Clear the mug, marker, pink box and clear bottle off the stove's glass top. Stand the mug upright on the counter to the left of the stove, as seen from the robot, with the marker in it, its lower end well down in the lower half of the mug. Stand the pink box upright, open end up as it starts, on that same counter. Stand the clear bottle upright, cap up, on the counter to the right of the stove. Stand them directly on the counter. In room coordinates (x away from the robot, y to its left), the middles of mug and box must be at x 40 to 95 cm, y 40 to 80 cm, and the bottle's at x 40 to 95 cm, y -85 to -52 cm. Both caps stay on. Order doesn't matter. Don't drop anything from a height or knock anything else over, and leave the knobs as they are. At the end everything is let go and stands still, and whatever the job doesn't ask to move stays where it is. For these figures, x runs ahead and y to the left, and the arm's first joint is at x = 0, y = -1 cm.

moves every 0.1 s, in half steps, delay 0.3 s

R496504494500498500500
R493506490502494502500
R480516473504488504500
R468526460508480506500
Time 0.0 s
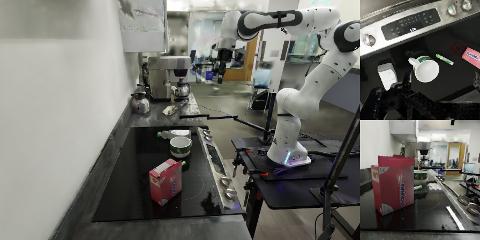C525 R551558481486596476477473406089e676499464

R451540441509470511500
R438552426511464513500
R425564407513456517500
R414574393515450519500
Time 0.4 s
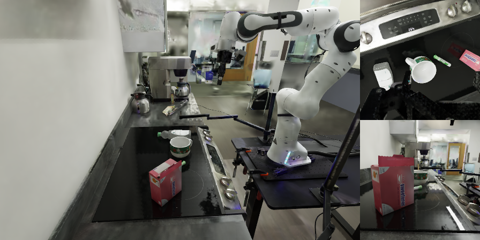C525 R549560477486596477483474405089e675498464

R407580382513444523500
R403582376511442525500
R401584376509440525500
R399584376508440527500
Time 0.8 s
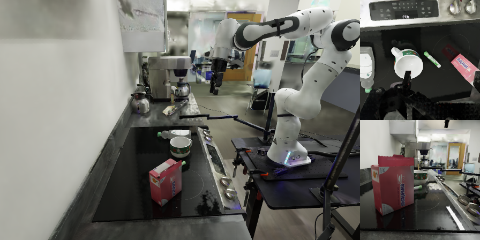C525 R539569463483597480506481402089e669496466

R399584376506440526500
R397584376504442526500
R399582378500444526500
R397578382500446526500
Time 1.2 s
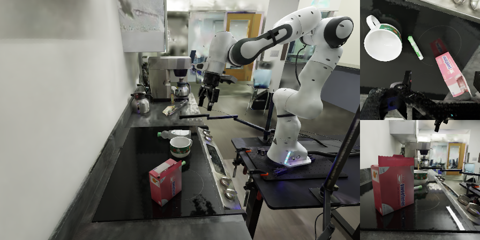C525 R523583441477595479541490409089e654493466

R398570392499454522500
R400564402499464520500
R408560421499476514500
R420558435499484510500
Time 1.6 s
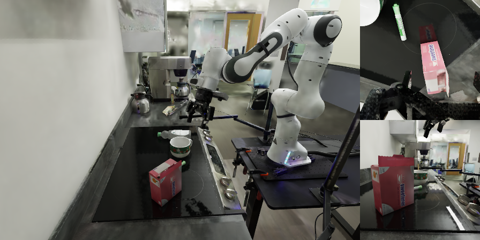C525 R512596422473592471565496424089e638493461

R434554456500492508500
R448548469500496506500
R459538480500498506500
R467528484500498506500
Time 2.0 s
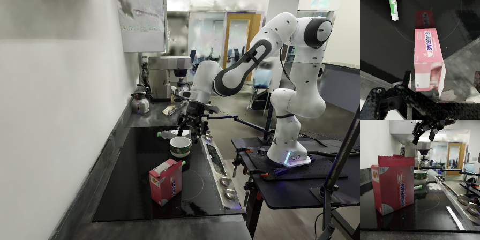C525 R504605412472591468572498431089e625494454

R473512488500498506500
R479502491500498506500
R481494491500500506500
R482492491500500506500
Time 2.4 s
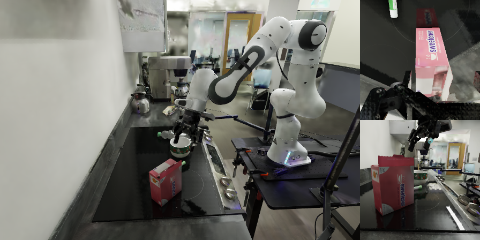C525 R500612409473591468573498432089e618497450

R484492491
R484492493
R488494493
R492498496
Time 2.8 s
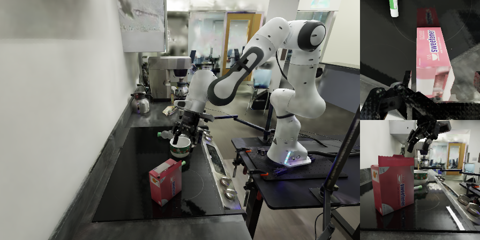C525 R499612409472591468573499432089e617497450

R496500498
hold
hold
hold
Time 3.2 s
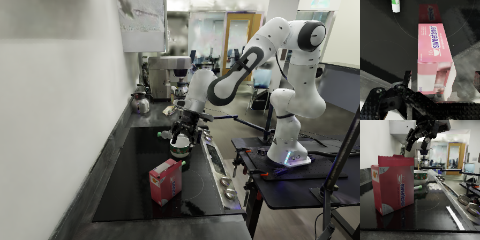C525 R498612408471590468573500432089e617497449

hold
R498508498496500502500
R496516496494500504500
R488542491489500511500
R485564489485500515500
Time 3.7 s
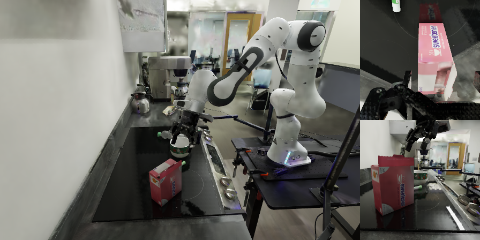C525 R498612408470590468573500432089e616497449

R483582489485500517500
R481588491485500515500
R475586488491500512500
R469580486496498506500
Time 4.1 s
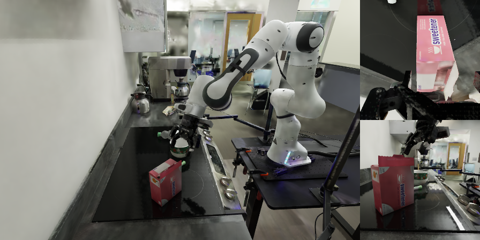C525 R496619405464584460573499432089e612500447

R467568484
R469558484
R473540488
R477528491
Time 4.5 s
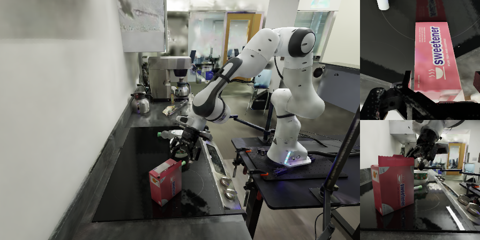C525 R495631404461582457573499432089e604504444

R482512495
R486502499
R488496501
R490492501
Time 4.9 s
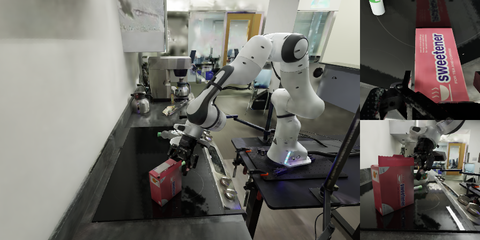C525 R493638402462582457574499432089e598509441

R492492502500502504460
R494494502500500502460
R496496502500500502460
R496498502500500500460
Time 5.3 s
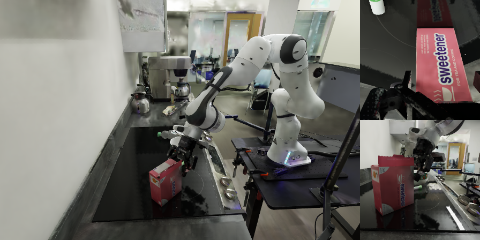C525 R492639401461582457573499432088e597509441

R498498500500500500460
R502500500500500500460
R502500500500500500460
R502500500500500500460
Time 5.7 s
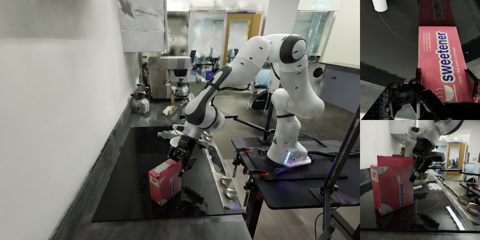C525 R491638402460581457573500432062e597509441

R502490500
R502480500
R500456498
R500434494
R492428473
R487430451498504500490
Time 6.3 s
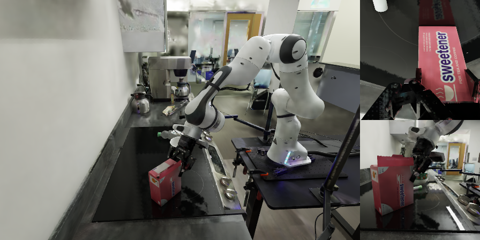C525 R491638402460581457573500432062e597509441

R477450415498510498490
R465470386500518498490
R450488359500524498490
R435506342500530498490
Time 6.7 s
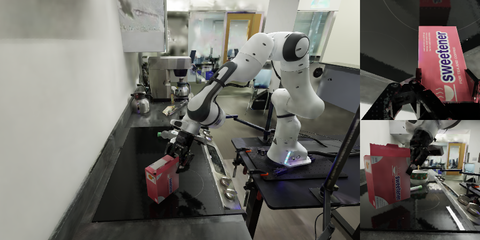C525 R488629396459581457573500432062e599508440

R421516337500534498490
R412520335502536500490
R409518342502534502490
R409512346504532504490
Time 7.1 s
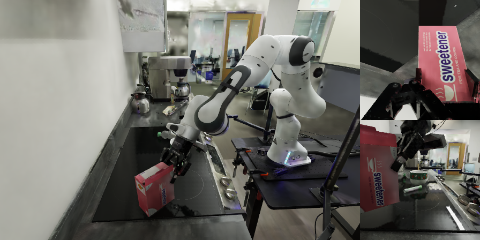C525 R483626376457581460566499425062e598512431

R420516365502524502490
R427520384504518502490
R441532416504512500490
R451540445504508500490
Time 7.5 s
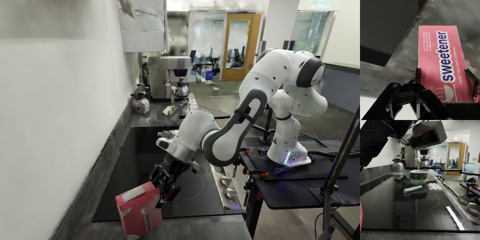C525 R473629350450581468552499415062e597527412

R466542470
R475538485
R482528491
R486520495
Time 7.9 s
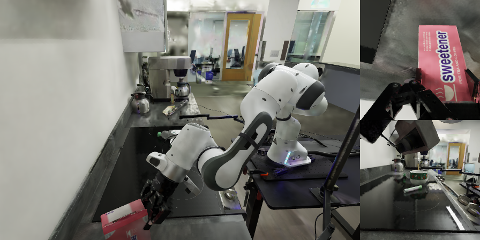C525 R467634340449581471549499413062e596539403

R490510495
R492506498
R494504498
R496504498
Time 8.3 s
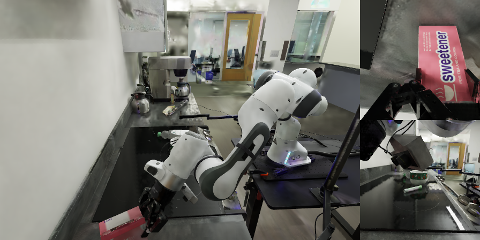C525 R465640339448581472548500412062e594545401

R496504498
R496504498
R496504498
R498504500
R500504500
R500504502
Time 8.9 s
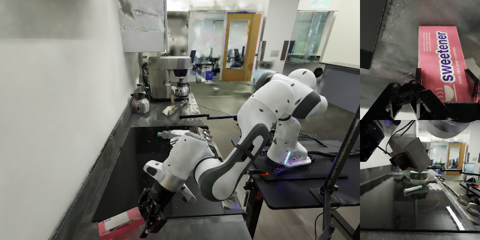C525 R465640339448581472548500412062e593545401

R502504502
R502504502
R502504502
R502504502
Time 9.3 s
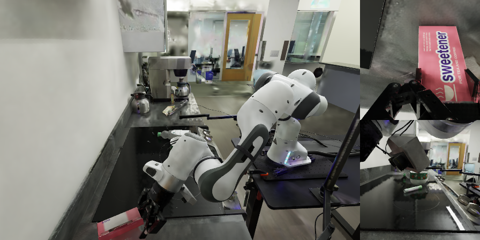C525 R464640338448581472548500412062e593546401

R502504502
R502504502
R502504502
R502502502500500500527
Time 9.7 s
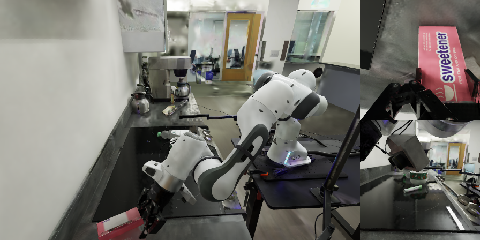C525 R464640338449581472548500412062e593546401

R502502502500500500527
R502500502500500500527
R500494502500500502521
R504480500500500502511
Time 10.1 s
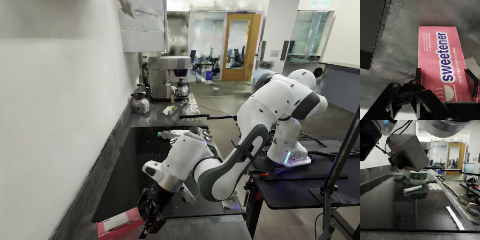C525 R465640338449581472548500412068e593546401

R508468502
R524444507
R539422516
R552412537
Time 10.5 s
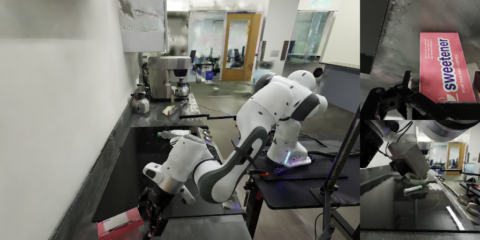C525 R465642339449582473548501412089e593547401

R561410558498498498500
R563426592503494488500
R563444620509490481500
R564464646518484465500
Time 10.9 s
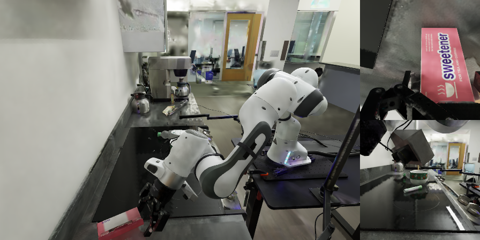C525 R466637341449582474547501412089e595542402

R563476662525480453500
R560480672529476444500
R556482674531476442500
R550484671533474442500
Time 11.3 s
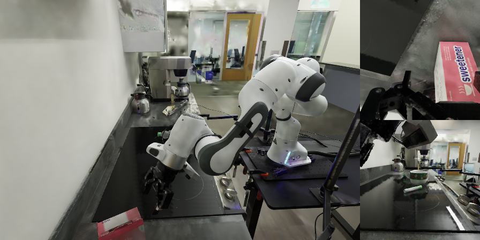C525 R471633358459589479549502413089e597531408

R541486663535472442500
R531490652535472446460
R520496643537474450460
R509504627533476458460
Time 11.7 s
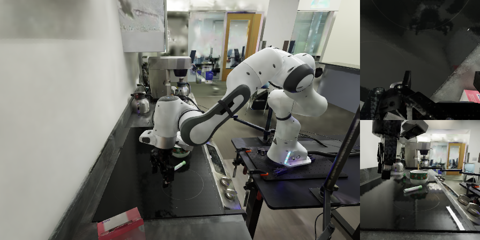C525 R480634392495600499559502419089e592527418

R503508612528478466466
R501516590517482477476
R500520576509486486486
R503526546500488494500
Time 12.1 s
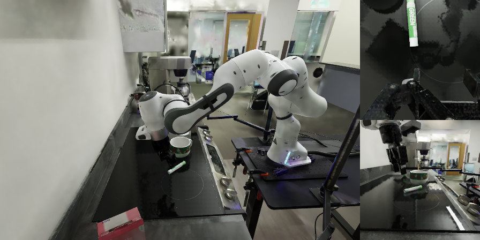C525 R484634414518597517565501424061e585531422

R506530526496490498500
R508526506494492500500
R506524496494492502500
R501512490492492504500
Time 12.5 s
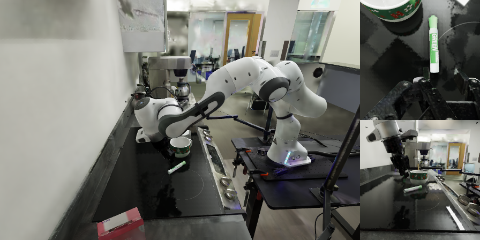C525 R485640429526593526568501427042e580536424

R497504486492492504500
R495496484492492506500
R495494482490492505500
R495494482490492505500
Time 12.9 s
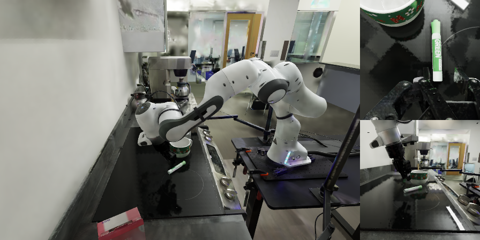C525 R487643430527592527568501427042e580537424

R497494482490492503500
R501492482492494504500
R505490484492496502500
R507490488494498502500
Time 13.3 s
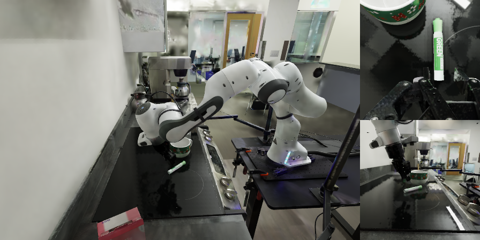C525 R485644430526593527570502428042e580537424

R506492492
R504496496
hold
hold
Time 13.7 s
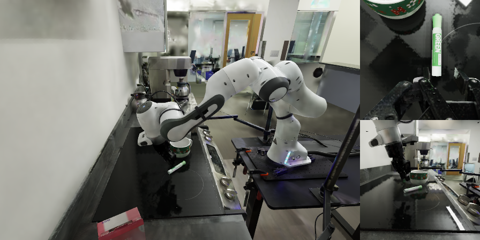C525 R486643428524594525571501430042e581536424

R498504502
R498504500
hold
hold
